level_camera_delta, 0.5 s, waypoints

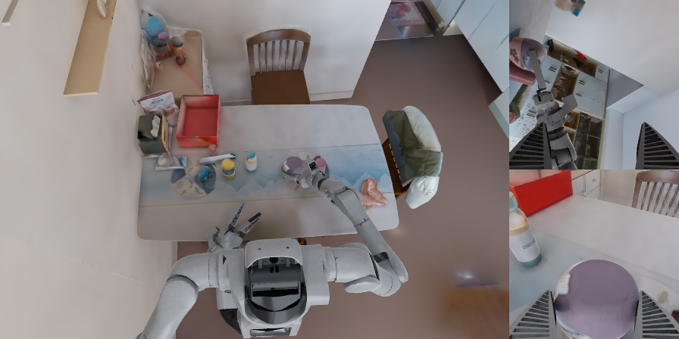R 184 1240 663, -39 64 67, 86 0 51, 107. L -20 1091 398, 62 -27 73, -49 -87 10, 118. Camera 1322, -1 88 47, 100 1 0

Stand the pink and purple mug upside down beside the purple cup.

R501502499500500500460 L500501499500500500501
